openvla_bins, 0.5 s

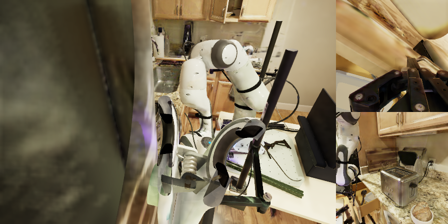R 120 415 849, -14 84 52, 41 52 -75, 0. Camera 759, 0 -82 -57

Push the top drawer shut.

91 129 164 132 175 185 1
